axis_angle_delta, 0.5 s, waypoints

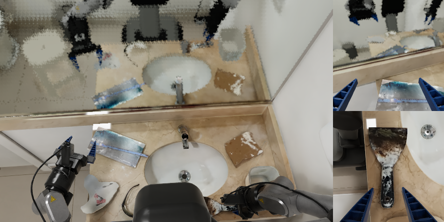R 169 -310 75, 2 30 -95, 100 -4 1, 49. L 443 311 216, 93 -26 -26, -27 -96 -1, 101. Camera 17 -22 1259, 46 -2 -89, -6 -100 -1

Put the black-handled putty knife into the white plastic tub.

right position: -0.3 0.6 -5.6; rotation: -0.01 0.11 -0.99 3.1; gripper: 4.9
